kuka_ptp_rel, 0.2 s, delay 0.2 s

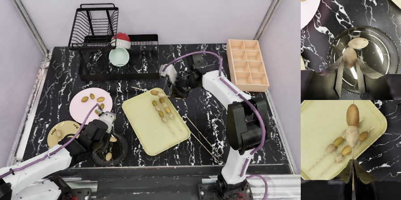R joints 13 105 80 -39 -36 -51, 383 -129 129, 21 66 -73, 96 -29 1, 1. L joints -43 65 26 -13 -15 -11, 217 161 59, 62 -21 -75, -40 -91 -8, 22. Camera -151 -25 956, 53 -1 -85, -4 -100 -1

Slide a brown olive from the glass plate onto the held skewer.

R: GRIP(0.0)
L: PTP_REL {A1 3.12, A2 5.95, A3 3.06, A4 8.39, A5 5.50, A6 18.89}
L: GRIP(19.8)
